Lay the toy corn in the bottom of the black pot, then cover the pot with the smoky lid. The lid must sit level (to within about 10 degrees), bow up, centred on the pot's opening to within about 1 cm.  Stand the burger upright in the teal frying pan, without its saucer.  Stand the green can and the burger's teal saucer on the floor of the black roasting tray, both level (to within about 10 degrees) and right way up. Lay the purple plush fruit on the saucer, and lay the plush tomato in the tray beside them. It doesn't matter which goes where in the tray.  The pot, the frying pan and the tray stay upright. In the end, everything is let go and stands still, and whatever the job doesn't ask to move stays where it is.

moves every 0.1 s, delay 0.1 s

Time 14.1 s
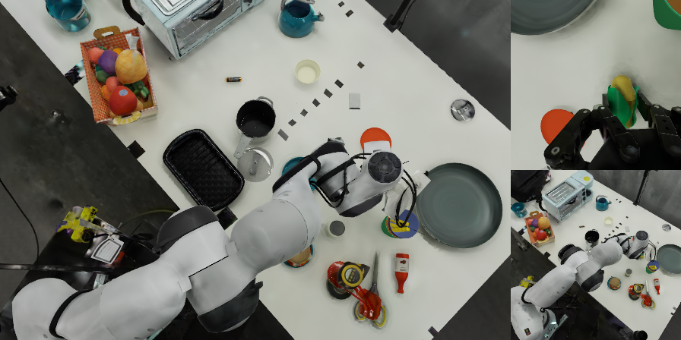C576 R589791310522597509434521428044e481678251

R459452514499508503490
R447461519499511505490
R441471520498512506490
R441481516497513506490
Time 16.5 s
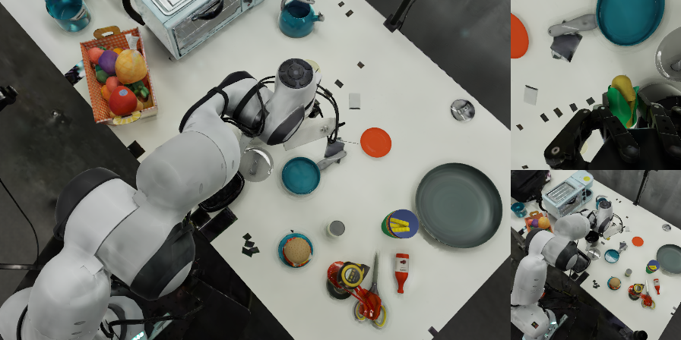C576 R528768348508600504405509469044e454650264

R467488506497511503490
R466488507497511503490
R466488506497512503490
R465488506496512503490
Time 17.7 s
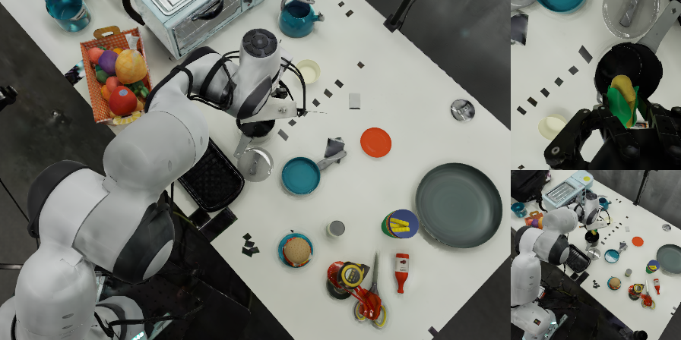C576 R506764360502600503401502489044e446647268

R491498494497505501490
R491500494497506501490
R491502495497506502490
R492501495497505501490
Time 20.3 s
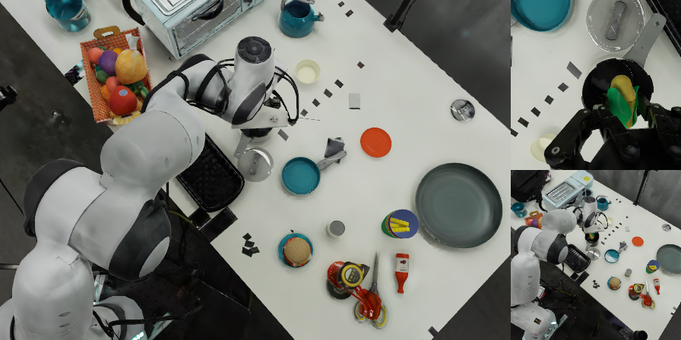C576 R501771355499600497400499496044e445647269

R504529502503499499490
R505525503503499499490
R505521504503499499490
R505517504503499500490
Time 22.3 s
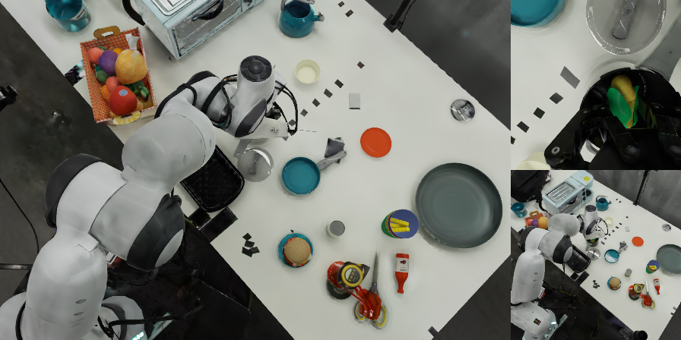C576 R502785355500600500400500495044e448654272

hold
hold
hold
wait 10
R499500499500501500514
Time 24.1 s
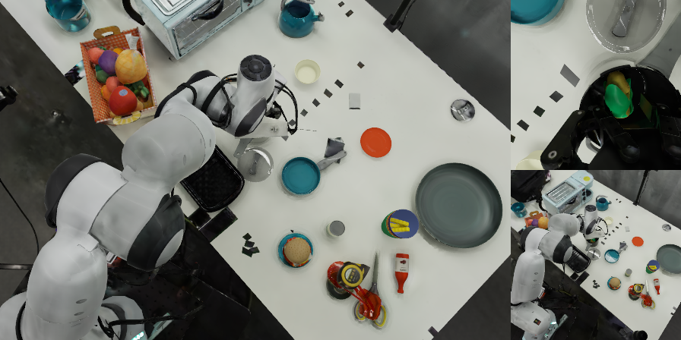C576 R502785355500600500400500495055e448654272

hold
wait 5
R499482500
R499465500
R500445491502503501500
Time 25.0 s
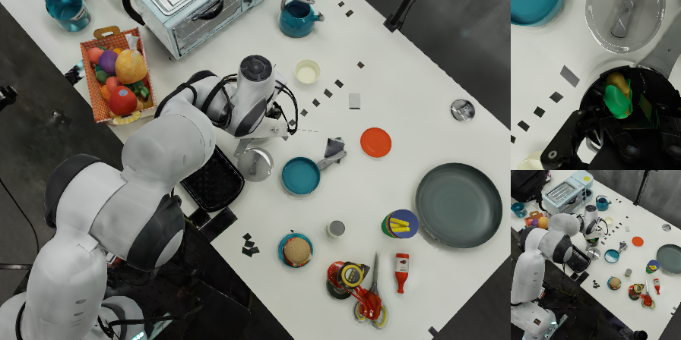C576 R503784355500600501400500496054e448653271

R500431481503506502500
R501445465505510503500
R502465452506512504500
R502485443507513504500
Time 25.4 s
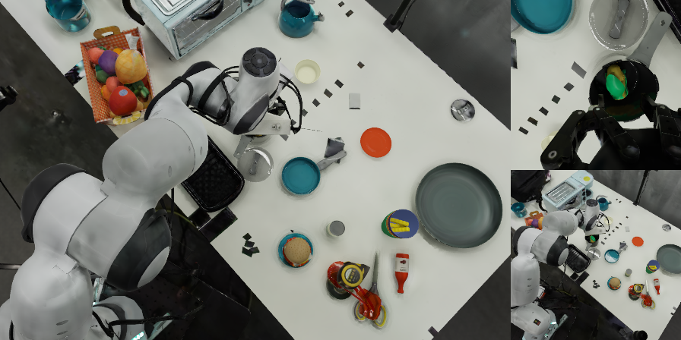C576 R504766350499600506400498505054e445643263

R501497456506509502500
R500506459507508502500
R499510463508508502500
R500512464509508502500
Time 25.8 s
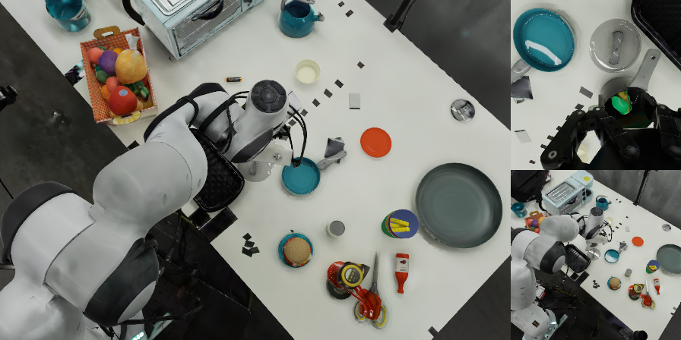C576 R506767337496599512402494518054e444636255

R501508472507506501500
R502507476506505500500
R501505482505504500500
R501505485505503500500
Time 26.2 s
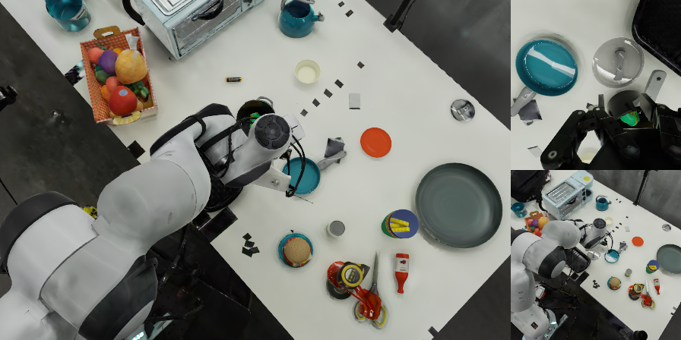C576 R507770328496598517404492525054e445634252

R501504487505502500500
R502503489505501500500
R502501494503500499500
R502501497503500499500
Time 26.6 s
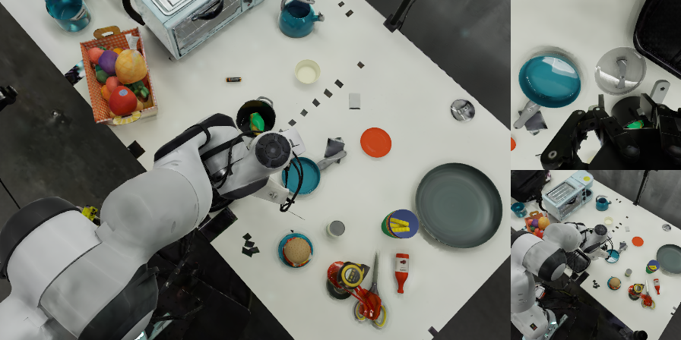C576 R507772323496598521405490530054e445633250

R501502499503500499500
R501504499504500499500
R502506498504500499500
R503506499503500499500
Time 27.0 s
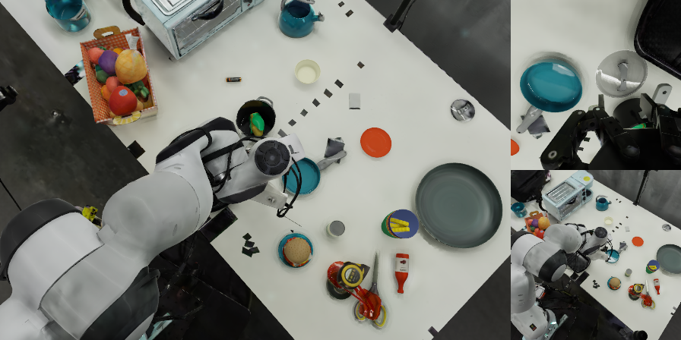C576 R507774322496597522406489532054e446633249

R503504500
R503503503
R503502505502498499500
R503501505502498499500
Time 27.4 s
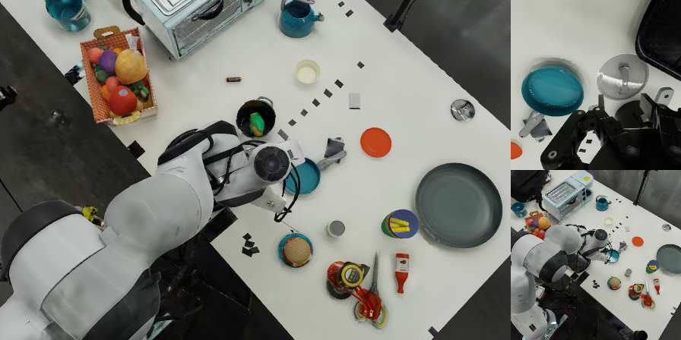C576 R507775320496597523406488533054e446633248

R503501505502498499500
R504501505502497499500
R503502504
R503502503
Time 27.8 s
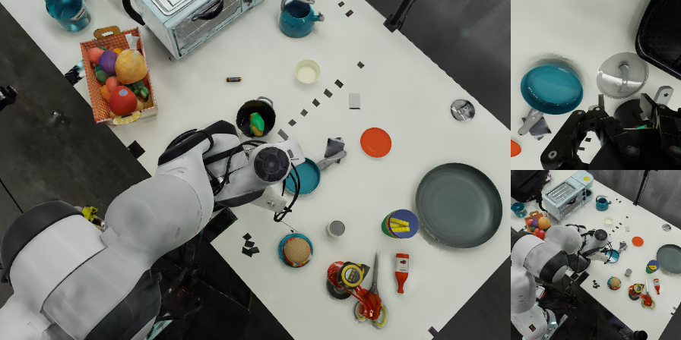C576 R507774321496597524406489532054e447633248

R502503502
R502503502
R501502503
R501501503
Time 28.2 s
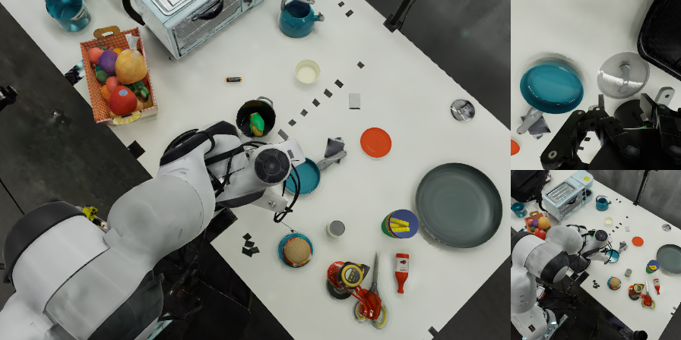C576 R507775321496597525405489531054e447634248

R502500503
R502499502
hold
hold
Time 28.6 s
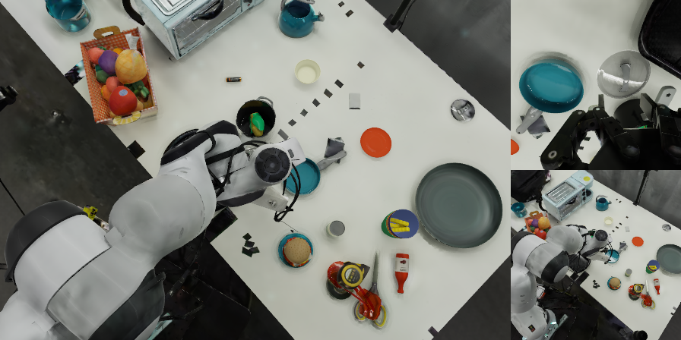C576 R507775322497597525405489531054e448634248

hold
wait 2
R499510500499500500505
R498519500499500500505
R498528501
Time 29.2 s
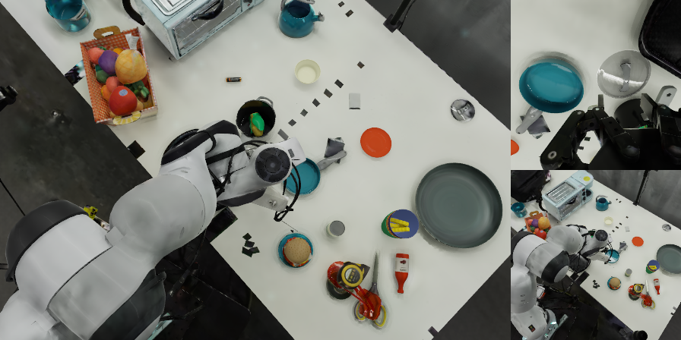C576 R507776321496597525406488531060e449635249

R499532503
R500525504
R500522506
R501518507
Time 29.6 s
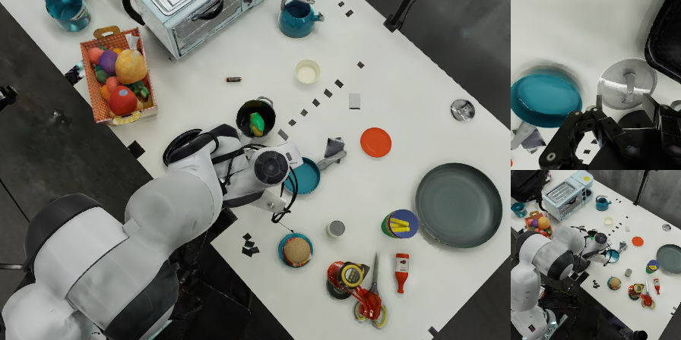C576 R506785321496597524406488531060e452639252

R500515507
R500513506
R500512505
R501510505
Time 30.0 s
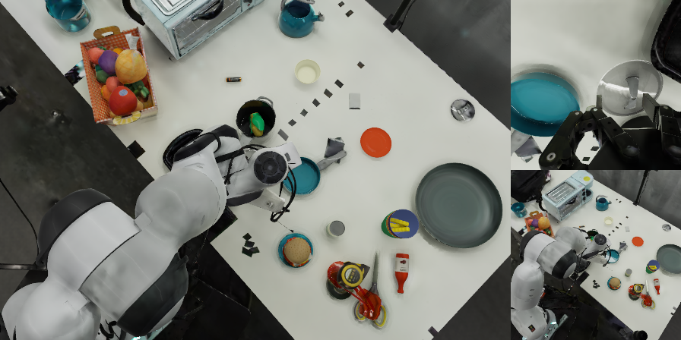C576 R506789322496597524406488531060e454641254

R501508504
R501508504
R500509504
R500507504
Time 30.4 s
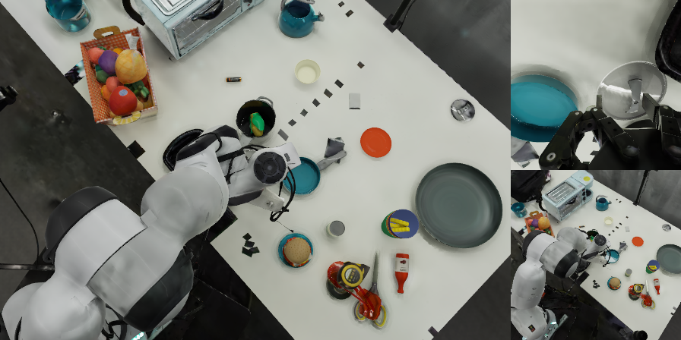C576 R506791323496597524406488531060e455643255

R500504503
R501502503
R501500502
R501499502
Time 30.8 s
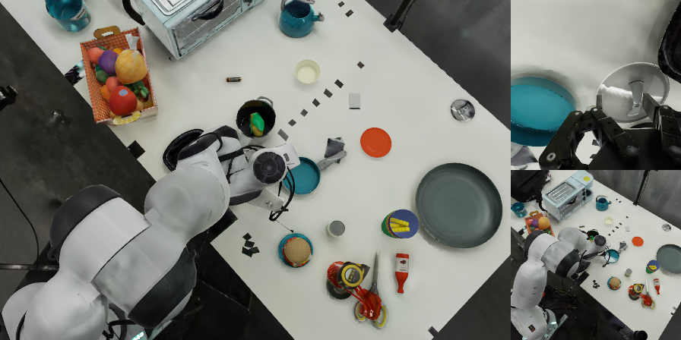C576 R506793323496597524406488531060e456644256

R501499502
hold
hold
hold
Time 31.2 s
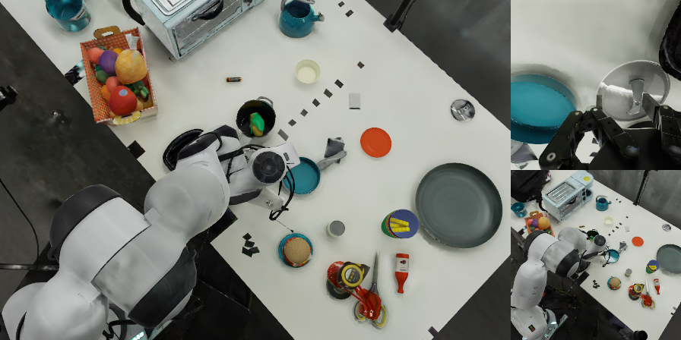C576 R506793324497597524406489531060e456644256

hold
hold
R500500499497500500460
R500499499493499499460
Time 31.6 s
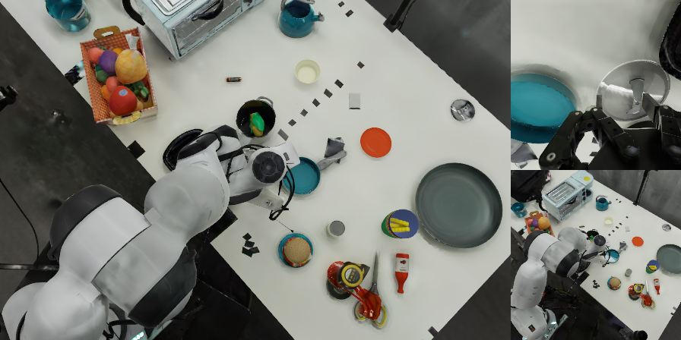C576 R506793324497597524405489531058e456644256

R500499499487499499463
R498500499482499499472
R496501497480500498481
R498502496479500498490
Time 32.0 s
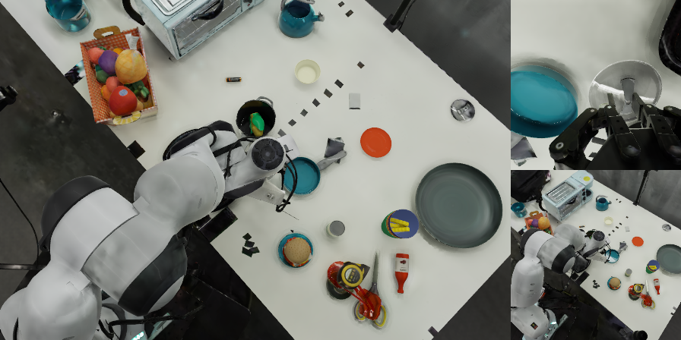C576 R506792325498599516405493530025e452644260

R500502495484501498500
R503502495489501499500
R504502494493502499500
R504502492494502500500
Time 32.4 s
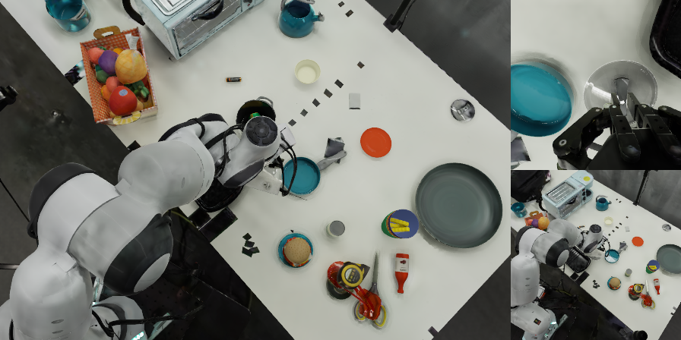C576 R505792326499600505404498529019e447645265

R503502492495501500500
R502502493495501500500
R501501494496501500500
R500501497497501500500
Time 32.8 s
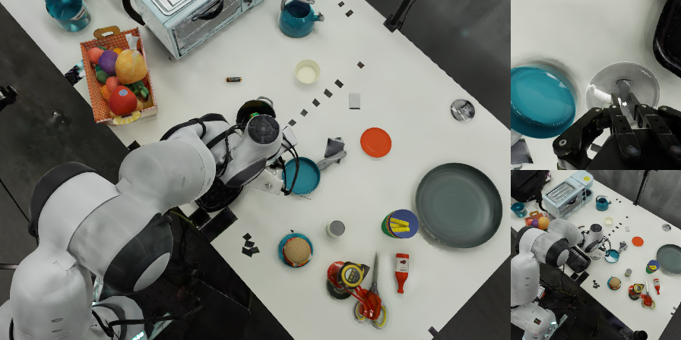C576 R506792325500600502405499530019e447646266

R500501497
R500501498
hold
hold
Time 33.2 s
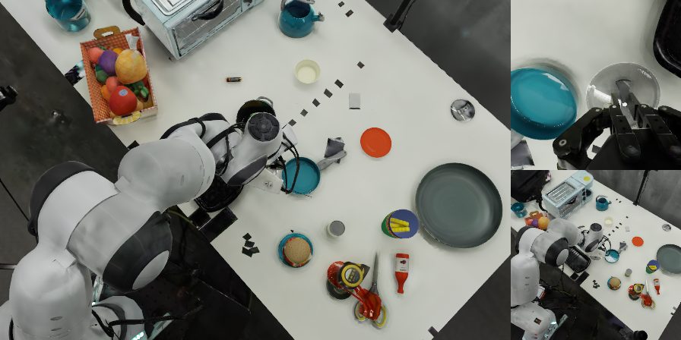C576 R506792324500600500405500530019e446646266

hold
hold
R499501499500500500480
R499501499500500500480
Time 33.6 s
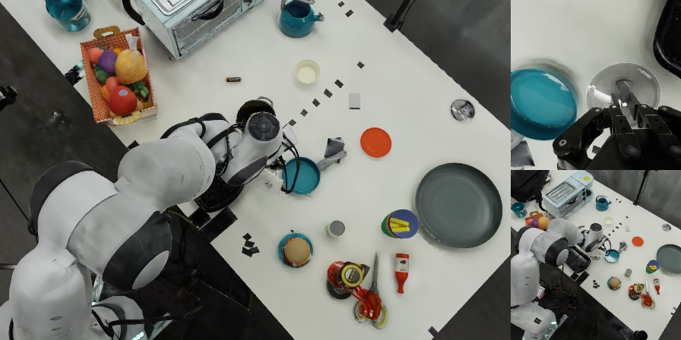C576 R506792324500600500405500531018e446646266

R499501499500500500483
R499501499500500500487
R499501499500500500487
R499501499500500500487
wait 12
R499494500
R500487500
R500480500
R500473500
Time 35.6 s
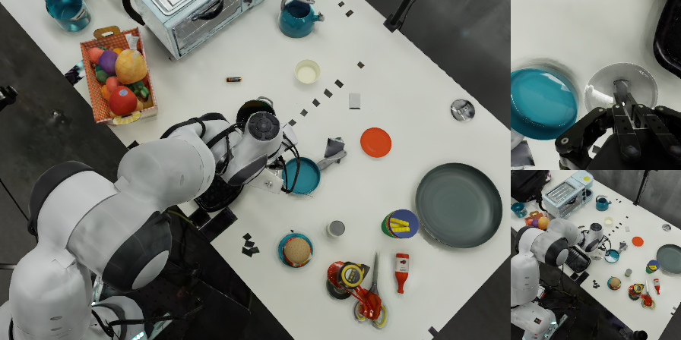C576 R507792324500600499405500531012e446646266

R500467501
R500461503
R499459503
R499459503
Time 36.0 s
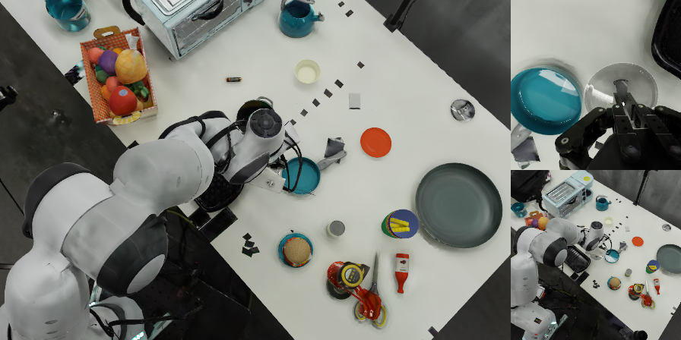C576 R507788323499600498405500531012e445644265

R498456502
R497453501
R495443504
R494434507
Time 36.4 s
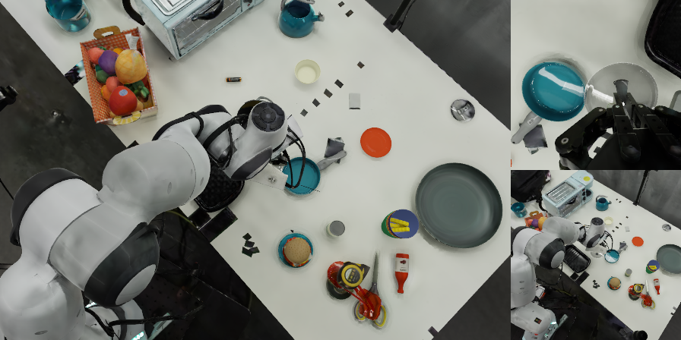C576 R508778324499600498405500531012e442639261

R491442521502503500490
R490453534502507500490
R489467543502509499490
R490481549501510499490
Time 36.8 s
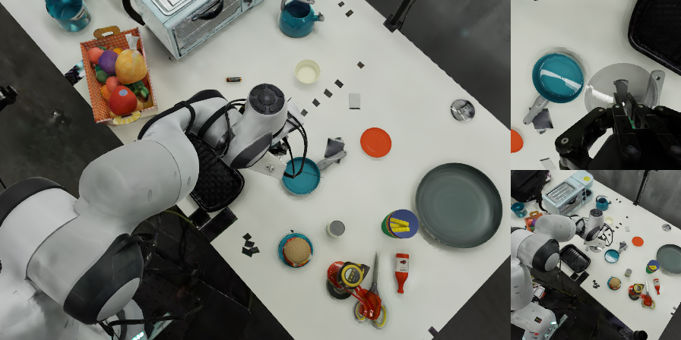C576 R507766329499600499406500535012e439636258

R492491549501511499490
R496497546501510500490
R500498533501507500490
R502497529501506500490
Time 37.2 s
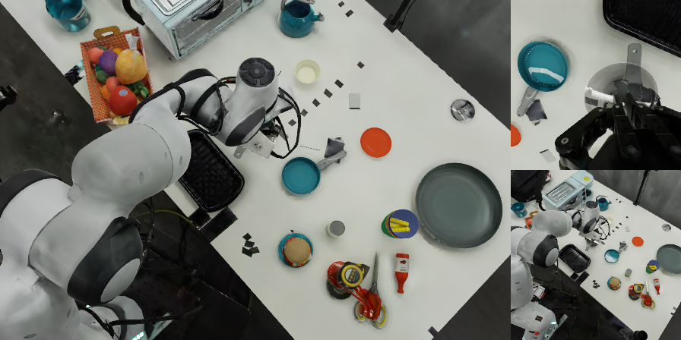C576 R503764342500600498411501545012e438638263

R501495526502505500490
R500493526502505500490
R498492525502504501490
R498492522502504501490
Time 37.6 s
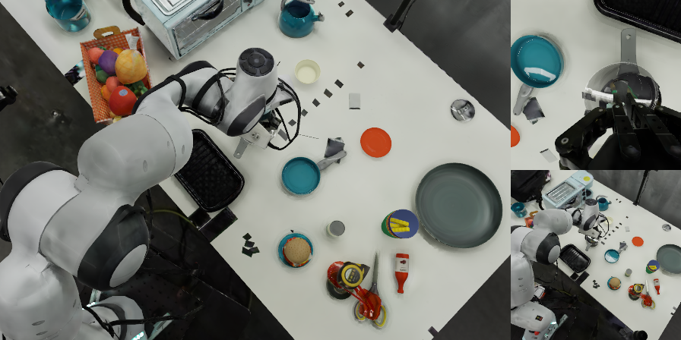C576 R503766347501600498413502549012e439642267

R498492520502503501490
R498492519502503501490
R497492519502503501490
R497492519503503501490
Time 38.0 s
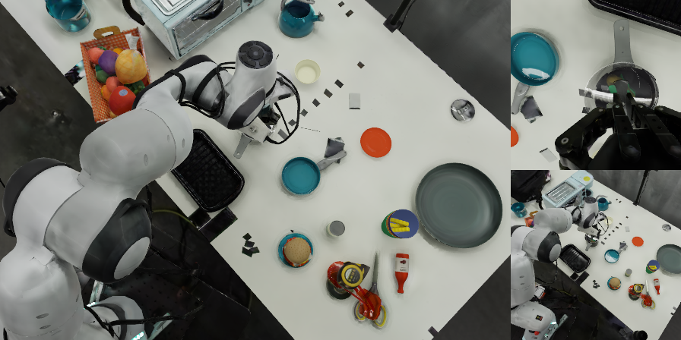C576 R503766350501600497414502552012e439644268

R497491518503502501490
R498491514503501501490
R498490512
R498490510
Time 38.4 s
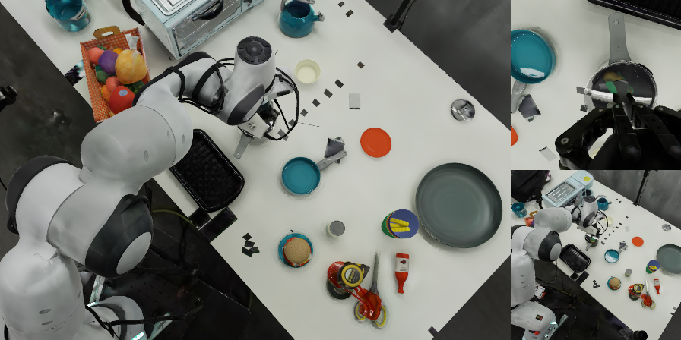C576 R503767353501600498415502553012e439645270

R497490509
R497490509
R497490509
R497491508
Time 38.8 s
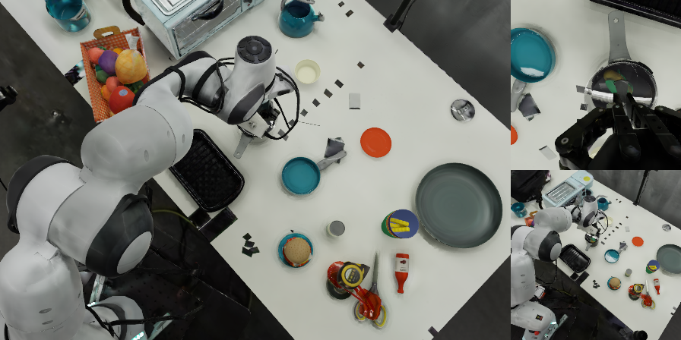C576 R503766353501600498415502553012e439645270

R496493505
R497496502
R497497500
R498498499
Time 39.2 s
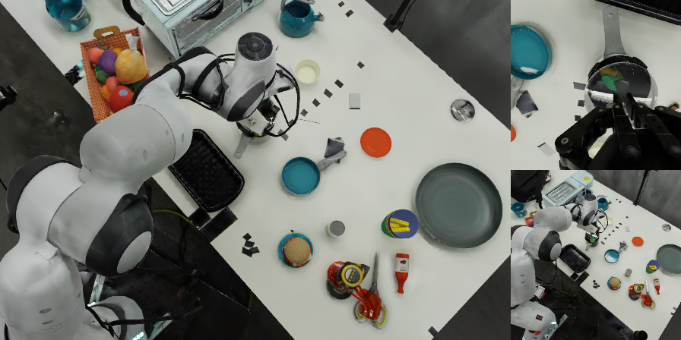C576 R503765355500600500416501554012e439645270

R499498498
R499498498
R500498498
R500499498
R500500498
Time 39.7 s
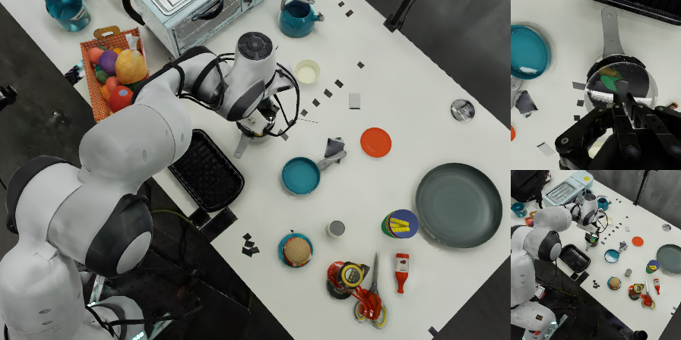C576 R502764356500600500416500554012e439645270

R500500498
R500501498
R499501498
R499501498
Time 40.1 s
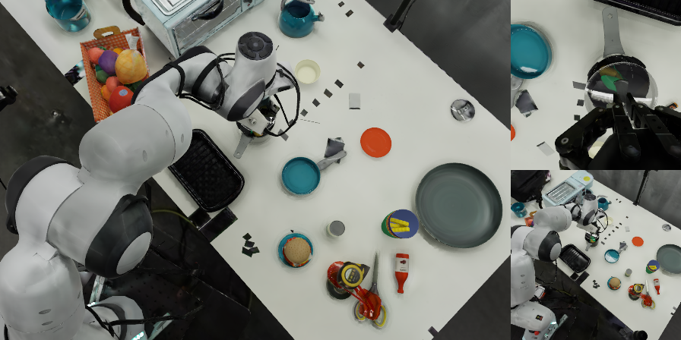C576 R503764355500600500415500553012e439645270

hold
hold
hold
hold
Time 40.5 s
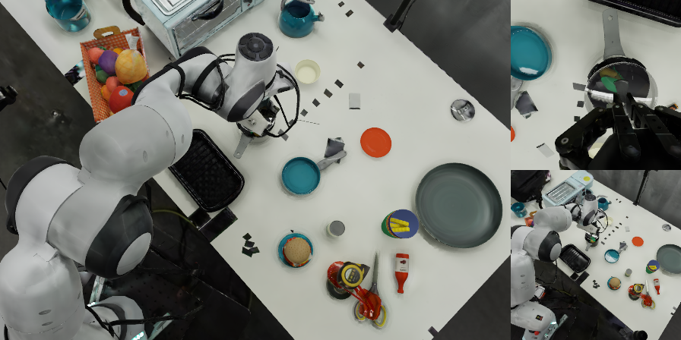C576 R502764355500600500416500553012e439645269

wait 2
R499506500
R497512499
R498512499
R499514501
R501515502
